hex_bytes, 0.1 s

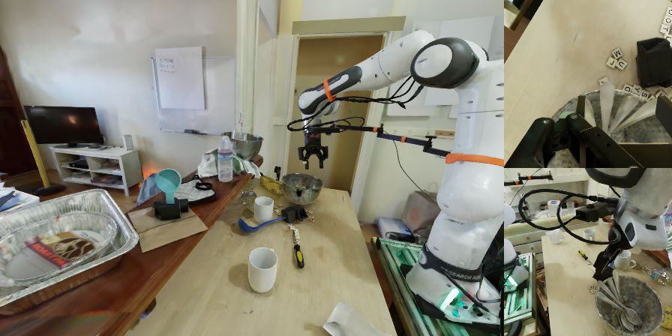R 300 309 876, 9 93 -35, -97 1 -24, 71. Camera 529, 1 34 94, 100 -4 0

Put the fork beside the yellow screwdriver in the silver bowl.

805802800800800800359
